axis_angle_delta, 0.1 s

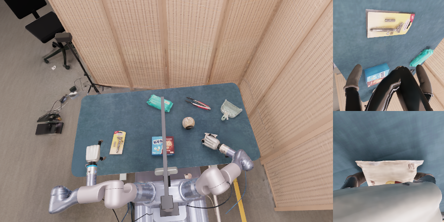R 359 -356 14, 40 -15 -90, 38 93 1, 73, tips -9 79 133, -20 141 144, -23 82 89, -39 73 79, -55 74 71. L 302 402 186, 43 -53 -74, 89 11 44, 96, tips 29 66 138, 42 150 141, 34 79 81, 48 76 68, 58 79 49. Camera -107 -15 1403, 48 -2 -88, -8 -100 -2

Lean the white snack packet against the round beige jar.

right position: 0.0 -0.1 1.3; rotation: -0.68 -0.73 0.06 0.2; gripper: 6.9
